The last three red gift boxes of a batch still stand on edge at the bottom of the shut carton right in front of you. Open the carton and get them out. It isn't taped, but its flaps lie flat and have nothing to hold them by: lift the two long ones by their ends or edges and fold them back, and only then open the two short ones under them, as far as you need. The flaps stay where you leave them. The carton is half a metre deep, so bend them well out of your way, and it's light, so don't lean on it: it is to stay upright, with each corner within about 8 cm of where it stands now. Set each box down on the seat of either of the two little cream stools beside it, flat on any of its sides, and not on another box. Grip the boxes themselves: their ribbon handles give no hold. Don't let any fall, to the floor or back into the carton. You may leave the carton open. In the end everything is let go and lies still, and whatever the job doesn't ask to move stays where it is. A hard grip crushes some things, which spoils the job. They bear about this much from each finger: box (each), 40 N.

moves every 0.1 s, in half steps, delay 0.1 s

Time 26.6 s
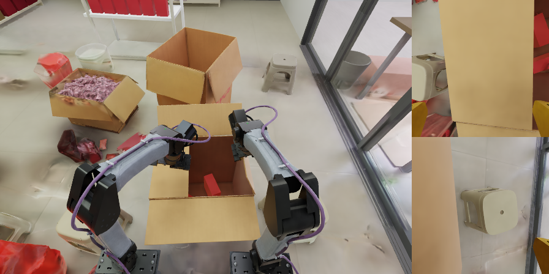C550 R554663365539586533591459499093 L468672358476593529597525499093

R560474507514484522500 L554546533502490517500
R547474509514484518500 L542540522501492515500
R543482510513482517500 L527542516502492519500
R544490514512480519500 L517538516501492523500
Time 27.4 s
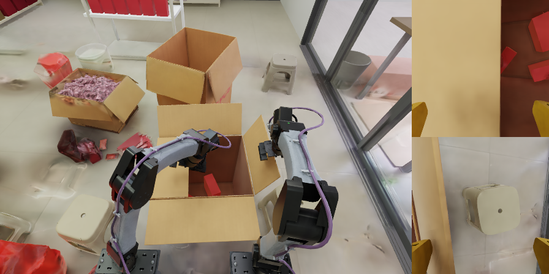C550 R577663363526591531596473497093 L481687365465590526593536502093

R550532532508484520500 L468540495496496544500
R540524532509486516500 L469532491495498540500
R531528534509484516500 L467518491494498534500
R529530537511482515500 L463502492498498528500
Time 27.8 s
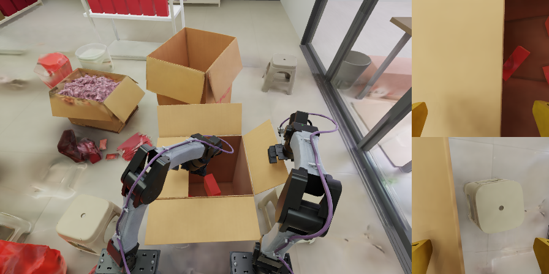C550 R586671362520595526598481497093 L479694365454585524588547503093

R536542539510484519500 L461498493498498526500
R530534538511486515500 L463500492497498524500
R524540538509486514500 L458502488495498523500
R517544541509486514500 L454502486493500523500
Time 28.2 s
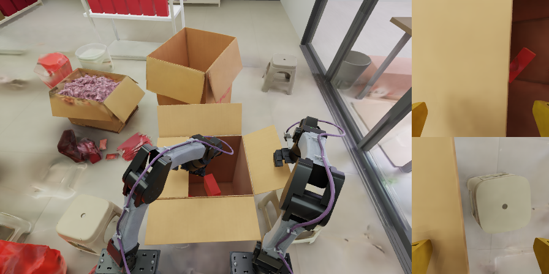C550 R593680362512597521599488498093 L478694366452584526587549504093

R521558542507488516500 L448502484493500523500
R516546538509488514500 L448502484493500521500
R508550537509488514500 L448498486494500519500
R502552537511488517500 L451492491496502518500
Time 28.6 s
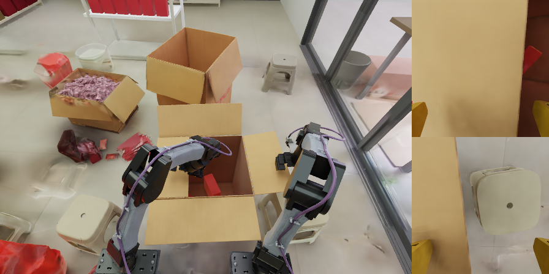C550 R596690362506599514600494498093 L474695364449583523585552504093

R500568537508490518500 L452488493498502516500
R496556534509490516500 L458482497499502514500
R486558534512490519500 L464460498501504513500
R480558536514490522500 L467440499502504511500
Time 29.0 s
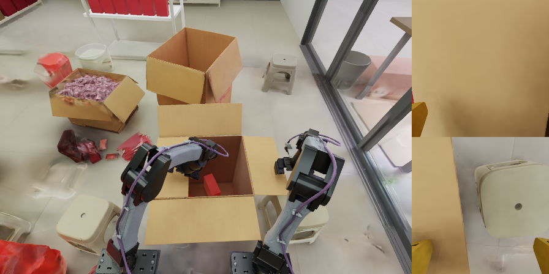C550 R597701362499600509600501498093 L471697364447582521584554503093

R474570535515490526500 L468424497502504511500
R475560531513490523500 L468432495501504513500
R465550529515492524500 L457418492502506511500
R457540529518492522500 L444402492505508507500
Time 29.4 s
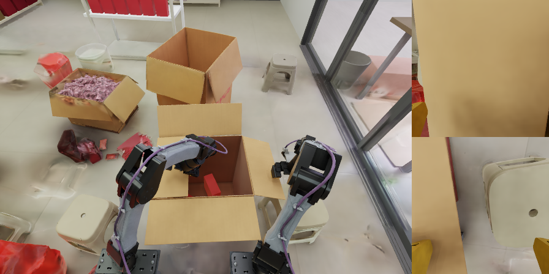C550 R595711363491599508600509498093 L471691364449582524585552504093

R451540528517494524500 L436388492507508506500
R448492521515496516500 L408376488509506498500
R453438516514498503500 L387378483507508495500
R453384518512500492500 L363392479506508493500
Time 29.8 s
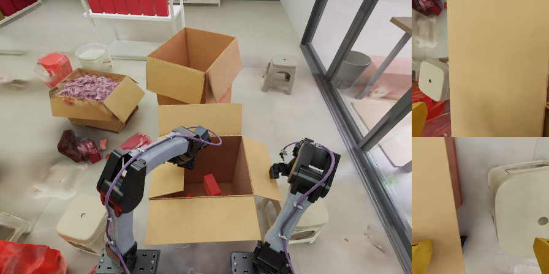C550 R593714364487599510599513498093 L464674366458584533590543506093

R453342518514500485500 L353408479504510491500
R455346517512502484500 L369446481500512492500
R458372515509502486500 L393474484498514491500
R455404508505504487500 L414490489496516491500
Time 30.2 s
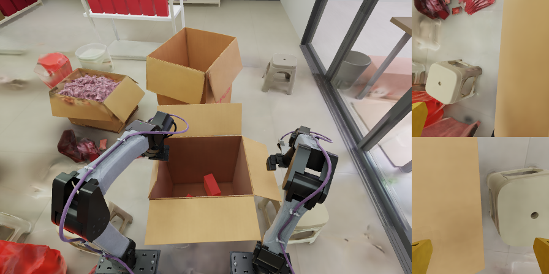C550 R587694368496599515600504498093 L441660364464585537593535510093

R459436501502504492500 L443498491495516493500
R450440505505500495500 L440504493495514493500
R444436514509498498500 L436510492496512491500
R434428522513496499500 L418514492497510487500
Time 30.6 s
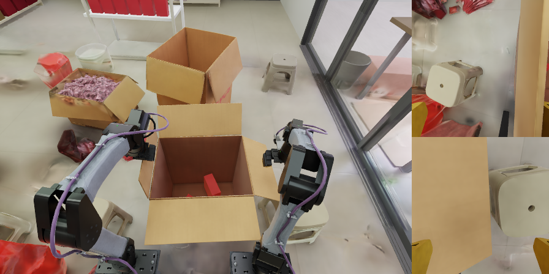C550 R581690367500599510600500497093 L430661363470588537595529507093

R442432522514496501500 L436512492498510491500
R434442522514496501500 L444520494498512489500
R425450522514496503500 L449528497497512487500
R408454526512496503500 L437538496495510485500
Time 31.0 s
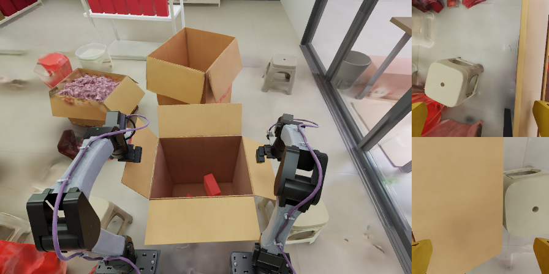C550 R573686370501599511600499499093 L419664362477591535597522506093

R421456525514496503500 L447532498496508489500
R422456528514498503500 L456550502494510488500
R421460525514498503500 L462568506491510486500
R411458529514498503500 L452584504487508483500
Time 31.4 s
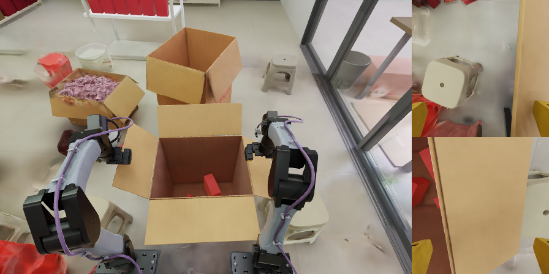C550 R561685373501599512600499501093 L409668361482592534598517507093

R421464525514496503500 L463570502489508485500
R421468523511498505500 L473574502489510485500
R421474523509498504500 L481578502489510485500
R412474527509498504500 L477594501486508482500
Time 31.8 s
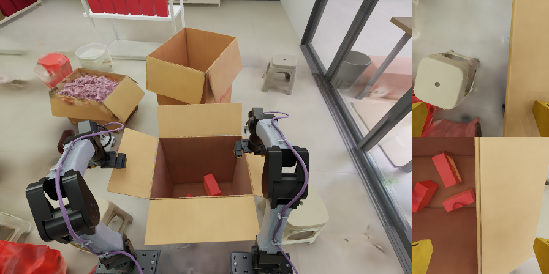C550 R550682376501599515600498502093 L402678362488595528599511506093

R421482523507496506500 L484582498487506485500
R420494519503498505500 L495584497489506483500
R422502517499498504500 L502586498490506481500
R411500521 L503600497489506477500
